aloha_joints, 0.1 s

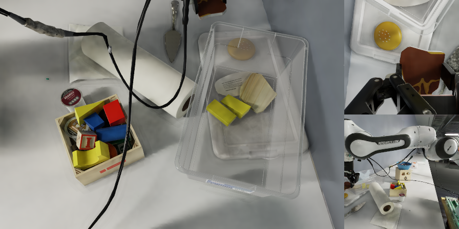R joints 15 55 16 -46 -26 107 -72, 777 267 133, 20 -13 -97, -96 -21 -17, 58. Camera 659 -220 570, 4 46 -89, 100 -8 0
[0.262, 0.954, 0.278, -0.797, -0.454, 1.860, -1.251, 0.66]

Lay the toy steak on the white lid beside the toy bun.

[0.247, 1.056, 0.254, -0.799, -0.466, 1.983, -1.230, 0.20]
